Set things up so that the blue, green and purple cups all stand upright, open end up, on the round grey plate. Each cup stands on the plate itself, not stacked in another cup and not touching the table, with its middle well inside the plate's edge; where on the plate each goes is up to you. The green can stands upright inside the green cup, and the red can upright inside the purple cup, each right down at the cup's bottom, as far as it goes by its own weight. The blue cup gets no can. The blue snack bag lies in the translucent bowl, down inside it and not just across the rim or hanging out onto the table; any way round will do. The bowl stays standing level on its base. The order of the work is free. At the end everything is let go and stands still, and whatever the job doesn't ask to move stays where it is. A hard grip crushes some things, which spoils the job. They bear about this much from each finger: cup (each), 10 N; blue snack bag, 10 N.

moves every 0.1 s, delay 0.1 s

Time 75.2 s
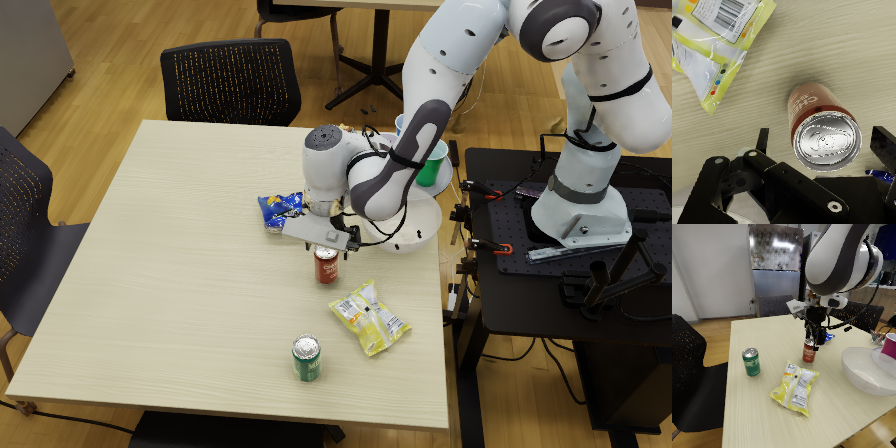C548 R497748447502600501405502531083e578601456

R497498499499499502464
R498498499499499502474
R499498499499499502484
R499499499499499502489
R499499499499499502489
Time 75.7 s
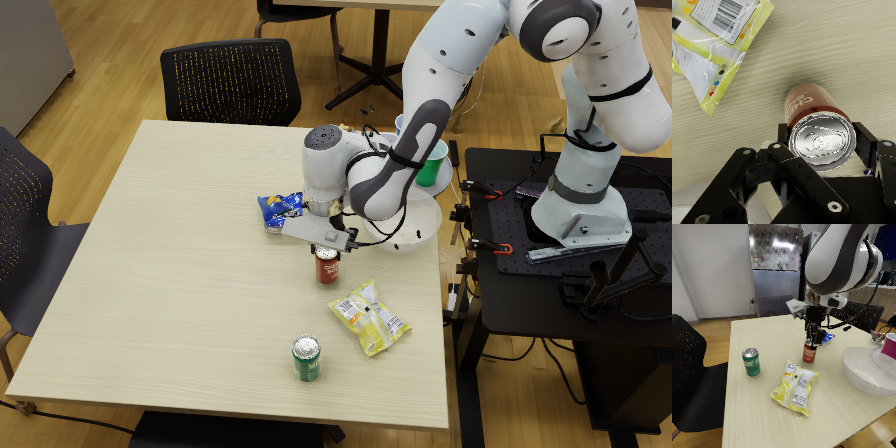C548 R496748447502600501405501531058e578601456

R499499499499499502490
hold
hold
R502499499
R502499499
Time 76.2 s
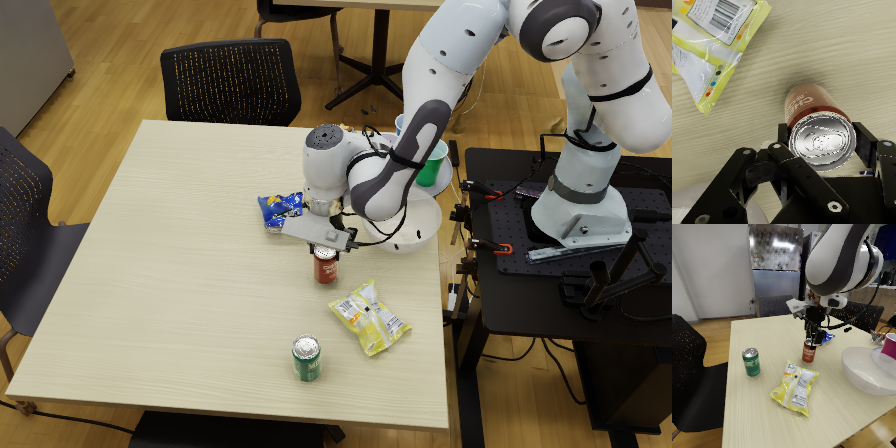C548 R496748447500600501405500530058e579601456

R503492499
R503485500
R503469500499497500490
R503453501499493500490
R510435515499488499490
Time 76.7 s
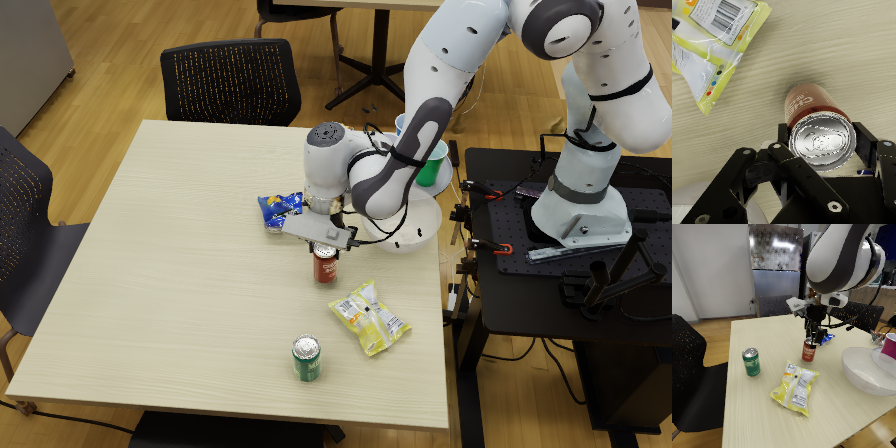C548 R495744447498600500404498528058e582598458

R519422530500484498490
R532429557501482498490
R543441577502480498490
R551457589502480497490
R555468592502479497490
